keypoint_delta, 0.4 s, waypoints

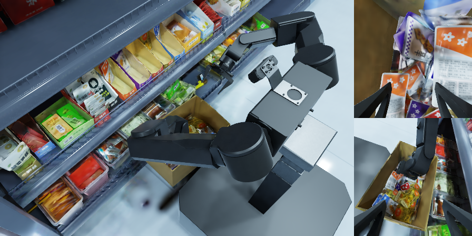R 148 903 776, -56 58 -58, -82 -28 51, 83. L 11 1181 596, 1 92 -39, -75 26 61, 63. Camera 1455, 0 83 56, 100 0 0

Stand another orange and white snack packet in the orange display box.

R500500500503501497496499502 L473498514496504537499512515
